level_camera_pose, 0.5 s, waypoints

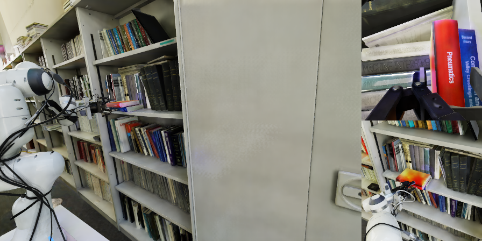R -458 120 1206, 95 -1 30, 0 100 2, 57. Camera 611, -2 21 98, 100 8 0
R385530552595499530500600502057

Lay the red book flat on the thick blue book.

R374527549589500547500600500057
